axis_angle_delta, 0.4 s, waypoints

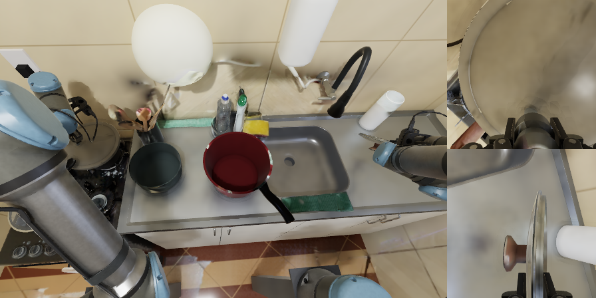R 484 -751 160, 58 -13 -81, 75 -32 58, 18. L 623 567 115, 1 24 -97, -69 -70 -18, 37. Camera 88 4 862, 51 -7 -86, -8 -100 3

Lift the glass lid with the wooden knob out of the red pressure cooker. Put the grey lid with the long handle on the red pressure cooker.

right position: -2.5 4.8 6.0; rotation: 0.62 0.64 -0.45 22.2; gripper: 0.0
left position: -12.6 -5.4 7.6; rotation: -0.01 0.00 1.00 11.3; gripper: 0.0
